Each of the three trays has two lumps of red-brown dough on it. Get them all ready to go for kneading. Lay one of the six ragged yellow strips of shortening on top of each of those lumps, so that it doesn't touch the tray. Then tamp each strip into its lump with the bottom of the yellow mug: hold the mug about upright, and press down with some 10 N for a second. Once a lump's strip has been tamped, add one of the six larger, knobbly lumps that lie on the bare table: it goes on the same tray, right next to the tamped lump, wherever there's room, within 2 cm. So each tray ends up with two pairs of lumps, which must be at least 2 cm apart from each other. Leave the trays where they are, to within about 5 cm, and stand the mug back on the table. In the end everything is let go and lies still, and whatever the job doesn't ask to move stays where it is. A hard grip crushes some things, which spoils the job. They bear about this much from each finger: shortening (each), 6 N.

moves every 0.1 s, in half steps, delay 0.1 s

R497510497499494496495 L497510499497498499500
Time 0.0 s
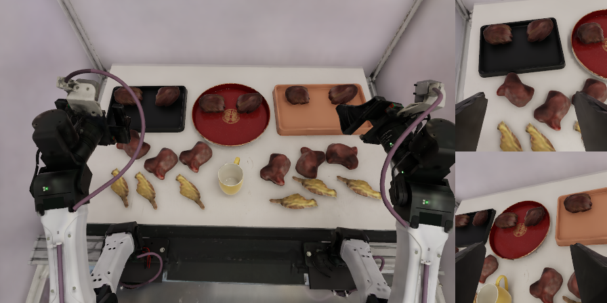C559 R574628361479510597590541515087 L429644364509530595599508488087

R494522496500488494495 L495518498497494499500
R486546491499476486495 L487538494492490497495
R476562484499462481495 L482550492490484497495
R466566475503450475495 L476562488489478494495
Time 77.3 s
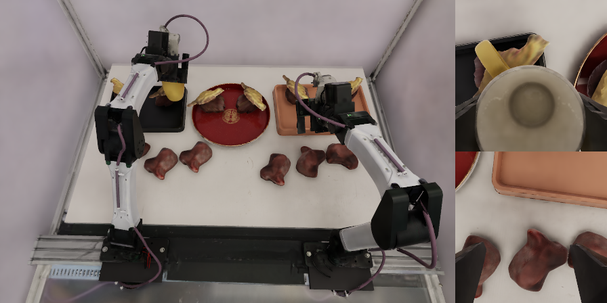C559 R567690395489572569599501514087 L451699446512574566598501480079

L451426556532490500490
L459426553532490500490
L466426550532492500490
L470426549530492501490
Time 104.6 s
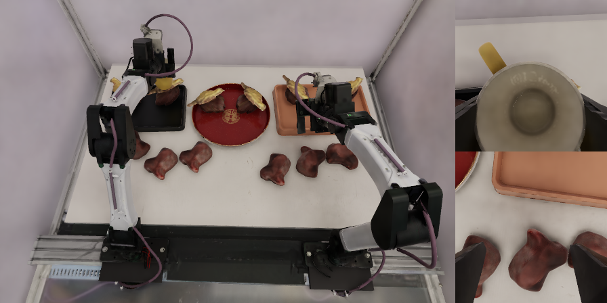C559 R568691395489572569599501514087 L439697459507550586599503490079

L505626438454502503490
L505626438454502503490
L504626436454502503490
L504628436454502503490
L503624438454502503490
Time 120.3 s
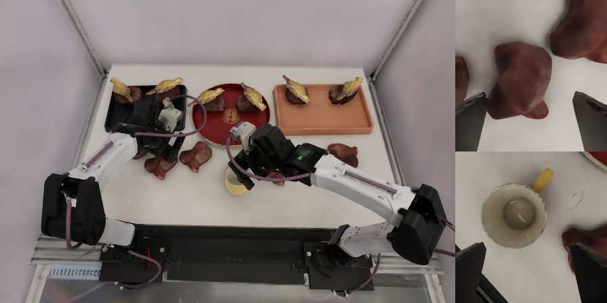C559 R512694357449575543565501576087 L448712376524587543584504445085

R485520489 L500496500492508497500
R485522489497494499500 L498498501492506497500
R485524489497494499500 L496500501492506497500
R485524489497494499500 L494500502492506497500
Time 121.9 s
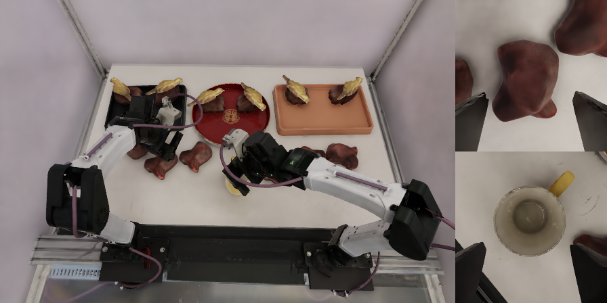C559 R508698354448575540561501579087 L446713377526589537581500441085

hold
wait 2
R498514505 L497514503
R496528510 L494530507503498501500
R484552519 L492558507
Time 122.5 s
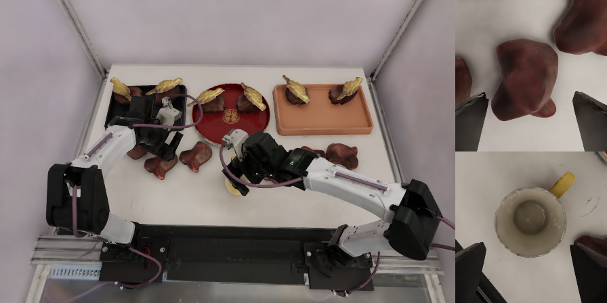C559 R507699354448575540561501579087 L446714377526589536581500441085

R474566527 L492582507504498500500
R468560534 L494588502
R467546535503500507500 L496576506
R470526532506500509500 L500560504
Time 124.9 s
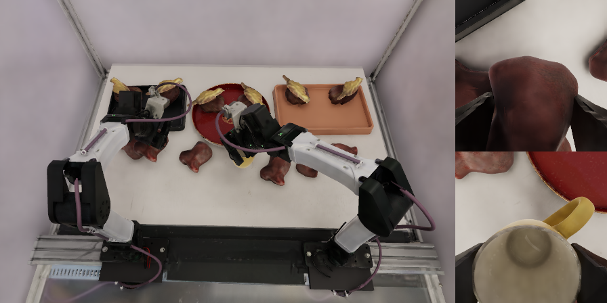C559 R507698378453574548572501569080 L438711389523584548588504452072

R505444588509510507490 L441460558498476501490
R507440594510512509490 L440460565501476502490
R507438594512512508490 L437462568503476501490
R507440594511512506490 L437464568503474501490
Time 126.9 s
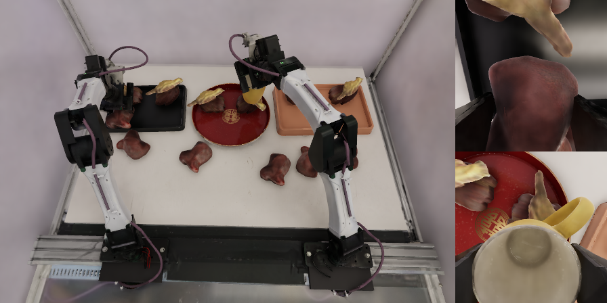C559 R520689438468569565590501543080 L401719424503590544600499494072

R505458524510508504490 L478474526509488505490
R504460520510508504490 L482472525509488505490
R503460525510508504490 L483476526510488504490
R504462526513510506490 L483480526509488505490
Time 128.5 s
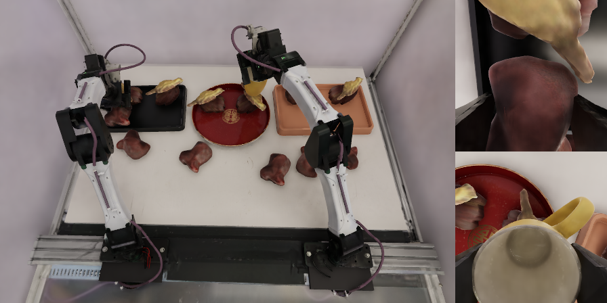C559 R522687445471566569593501537080 L398720429498589546600501501072

R499492503 L501496497
R498494501 L501500493
R498494501 L501500493
R498494501 L502500495
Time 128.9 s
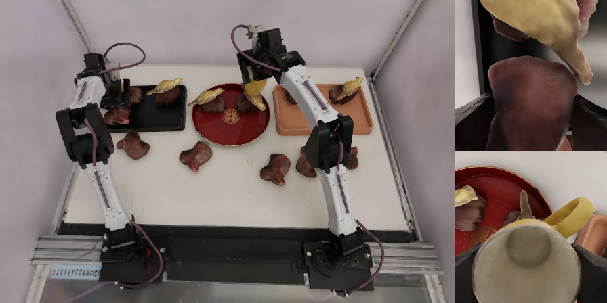C559 R522686445471566570593501537080 L398719429498588547600501501072

R500494500 L500500496
R500494500
hold
hold
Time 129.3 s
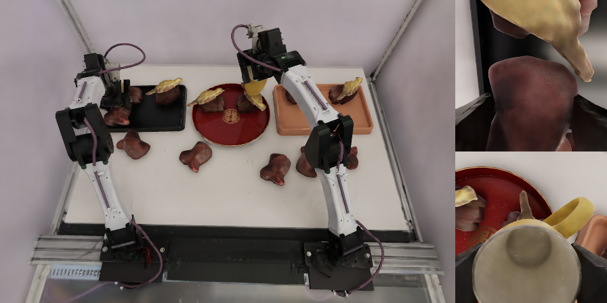C559 R522686445471566570593501537080 L398720428498589546600501501072

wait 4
L496510506503498501490
L491524510
L492544512
L494562511
L496576506
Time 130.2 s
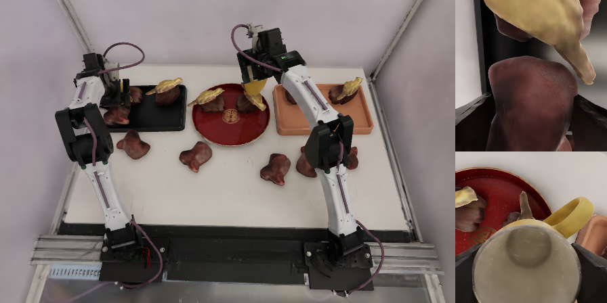C559 R522686445471566570593501537080 L397719430498588548600502502072

L501588497
L501580493492498497490
L501564493492498497490
L502548495
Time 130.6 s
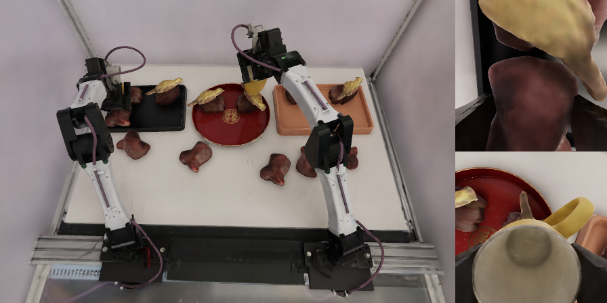C559 R522686445471566570593501537080 L397725431497587548600502502072

L502542495
R501512502 L502542495497500497514
R501524502503500501490 L502544495497500497509
R501538502 L503542492495498498509
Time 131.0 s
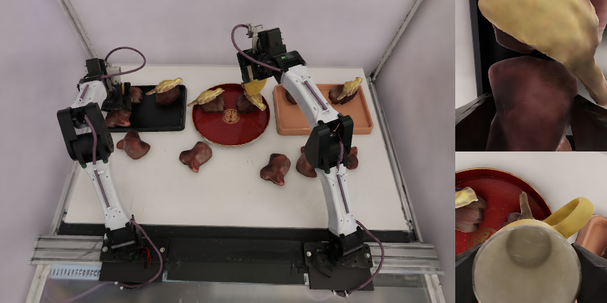C559 R522686445471565570593501537080 L396725431497587549600502502077

R500544500 L504536490493498499500
R500536504 L506520489493500499500
R499528507 L507506486492500497500
R500524504 L507480486492500497500
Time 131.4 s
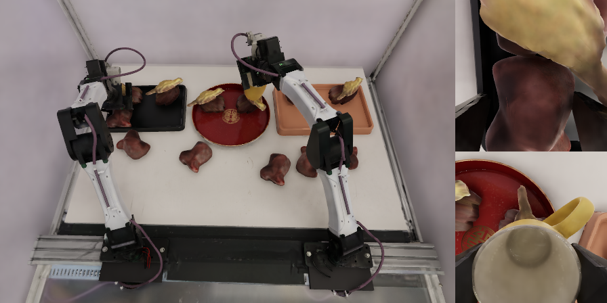C559 R522693445472566569593501537080 L396726432497587550600502503081

R497528503 L507454486492500497500
R497528503 L508434482492492497505
R499528503 L511422478494486496505
R506552487490500496490 L523430450491472493500
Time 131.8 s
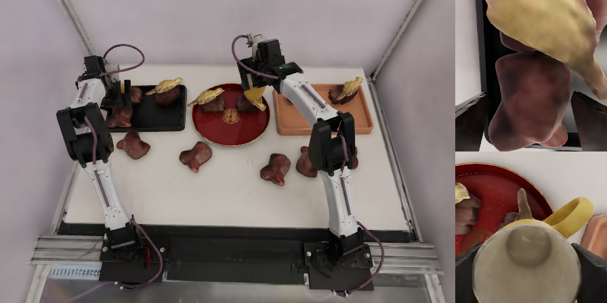C559 R522694445471564571593501537080 L396722431497587549600501504083

R512580470479500491490 L533432426490462491500
R513582469477500490490 L530436436493468494500
R517606457469500487490 L537448427493466494500
R523632445459500484490 L546466426493464492500
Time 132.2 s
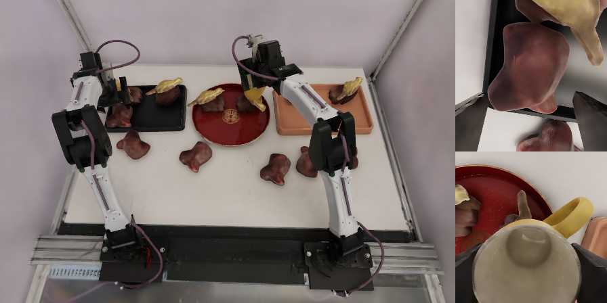C559 R522694445471563572593501537080 L397716425493589545598499518085

R523634444457500483490 L545488428488470492500
R523632445457500483490 L535488452491480495500
R522630446458500482490 L533482448494474496500
R522630446458500482490 L541484425491466495500
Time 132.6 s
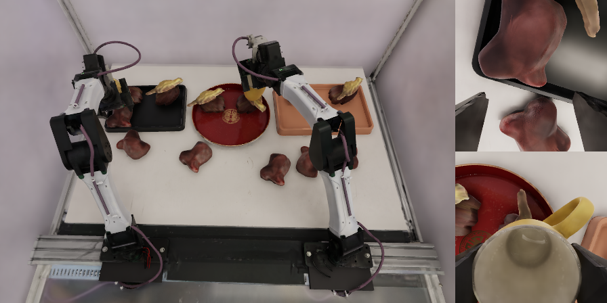C559 R522695445471563572593501537080 L401712418489590542594496533085

R522630446458500482490 L539484431491470495500
R522628446459500484490 L543476429493466494500
R522628446459500484490 L540478423493460494500
R522626446459500484490 L547494402488452492500
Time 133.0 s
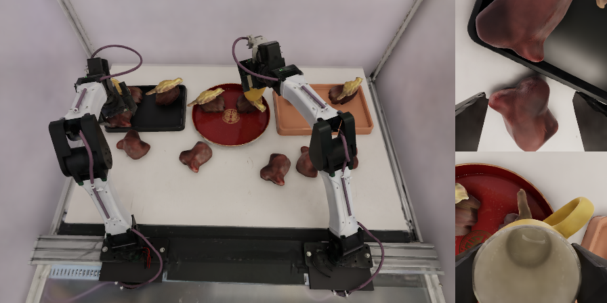C559 R522695445471563572593501537080 L406711410485591538588494547085

R522622448459500484490 L552496393488450492500
R522620448459500484490 L549500401488450492500
R522620448459500484490 L544506405489452494500
R525648434451500481490 L531510427490462496500
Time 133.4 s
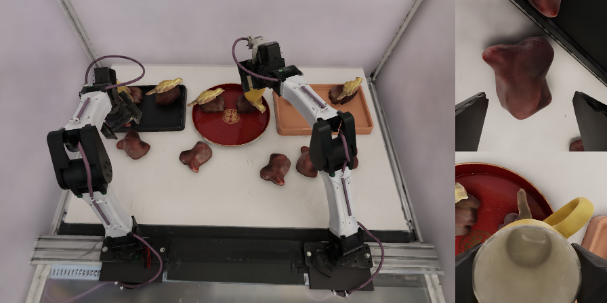C559 R522695445471563572593501537080 L412711398482593532575492565085

R525646434451500481490 L520510447490474497500
R524644436451500481490 L510504466491486499500
R524640436451500481490 L507502474492494501500
R527640438451500481490 L507502474490498502500
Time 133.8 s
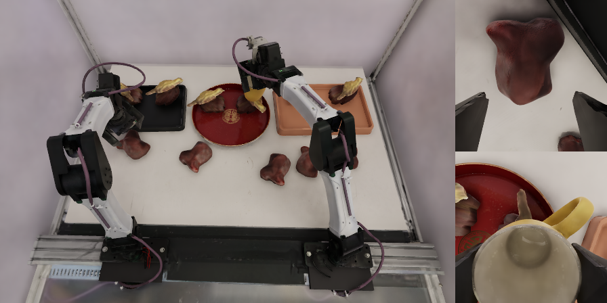C559 R522696445471562572593501537080 L415712393480594529566491575085

R527640438451500481490 L506500472491498504500
R527640438451500481490 L506500472491500504500
R524640436451500481490 L507500475493500503500
R524640436451500481490 L506500483
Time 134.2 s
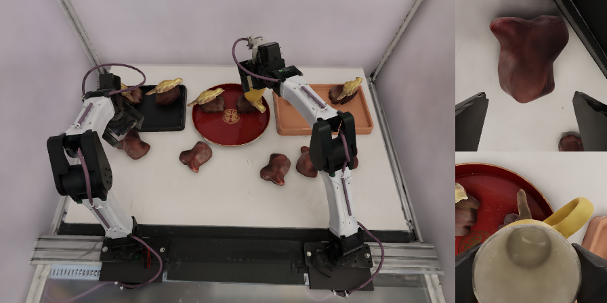C559 R522696445471562572593501537080 L415712392479594527565493576085

R524640436451500481490 L503498490
R526640436451500481490 L500500496
R527640438451500481490
R526640436451500481490
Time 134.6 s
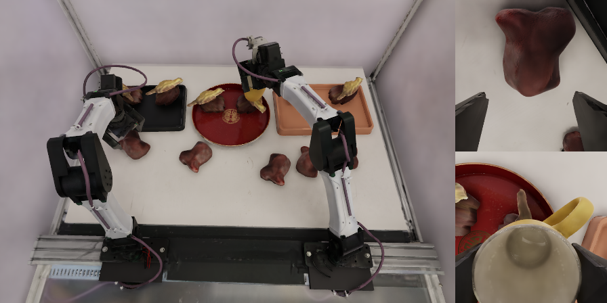C559 R522696445471562572593501537080 L415712390478594525565495576085

R524640436451500481490
R500500500500500500490 L500500500
hold
R501506497
R500510496
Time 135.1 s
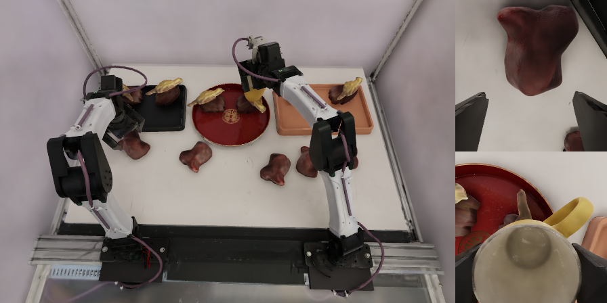C559 R522695445471562573593501537080 L415712389478594525565495576085

R502510495
R502510495
R504502494 L502514506500498500500
R503494492 L505530507
R504476490 L507560508499496498500
R504460488 L509584507499494496500
R506458487 L506576510
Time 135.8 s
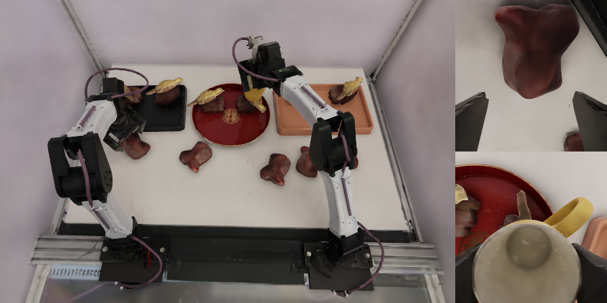C559 R522695445471562572593501537080 L416715389479594525565494576085

R506440487 L505572513
R504420490 L503564518
R512402497504504500490 L505560517
R517384510510506504490 L502566510
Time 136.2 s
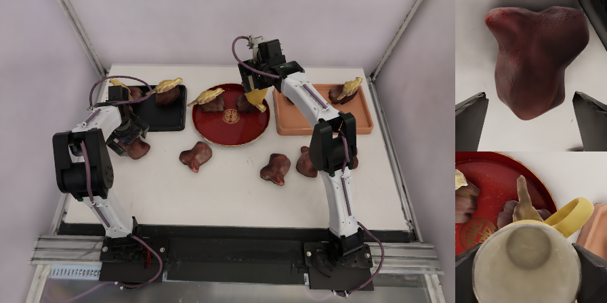C559 R524694442473569567593501537080 L417723390479594525563493577085

R537382522515510505490 L501552504
R560390526515514505490 L501534502
R581410526512518504490 L500522500
R593424527510520504490 L500520500
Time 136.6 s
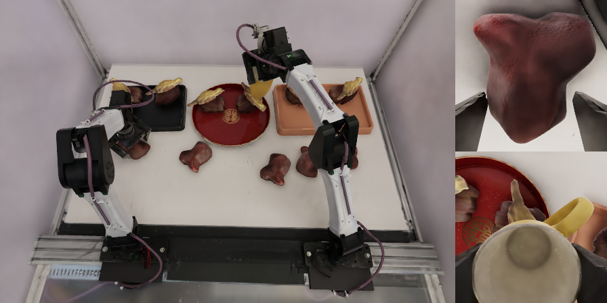C559 R529685443475569568594501534080 L417728391479594526563493577085

R593434527512518504490 L501520497496500500460
R588436527514518503490 L501522497496500500460
R585436529517516504490 L500520496496500500460
R582436527519514503490 L500520496496500500460
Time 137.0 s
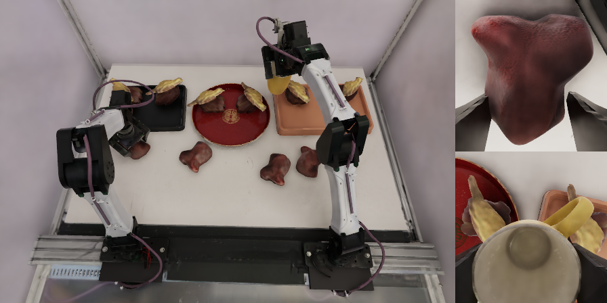C559 R545684445483571568597501523080 L417728391479594526563493577073

R578440527519514503490 L500502500500500500460
R574446524519512503490 L500486504505500502460
R561448523520510503490 L501458513510498503490
R548446524522508502490 L501432519516496502490
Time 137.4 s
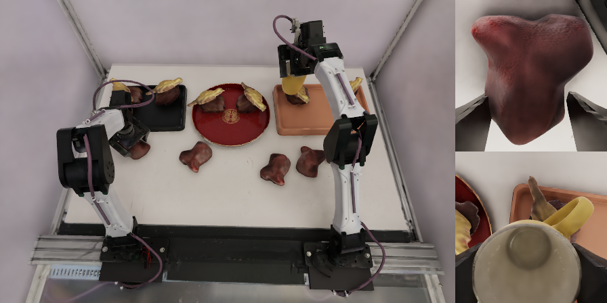C559 R559688447489574567599501514080 L417729391479594526563493577073

R527432526527504502490 L514418542514486503490
R517420527531504503490 L529404562512478502490
R515418526530504501490 L528404569512478502490
R513416527530504501490 L532426575509474501490
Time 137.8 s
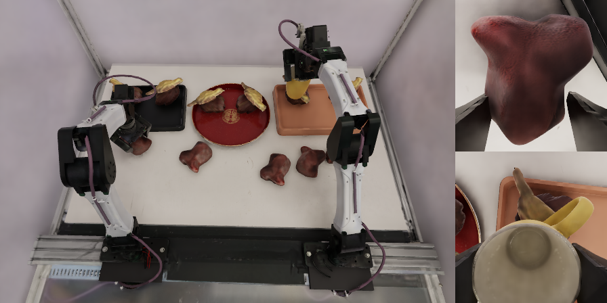C559 R562692446490575565599502513080 L420722396477594527560491580073

R513416527530504501490 L531452561500470500490
R513416527529504501490 L532460558494468500490
R513414527529504501490 L540458568496466500490
R513414527529504501490 L540456568498466501490
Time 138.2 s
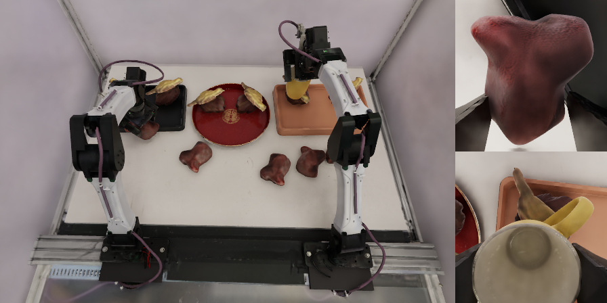C559 R562692446490575566599502513080 L427719408475594524550492586073

R513416527529504501490 L535458561498466501490
R510420526526504500490 L520462533499474503490
R506430519522502500490 L513470521497476503490
R492450507515498500490 L508470514497478503490
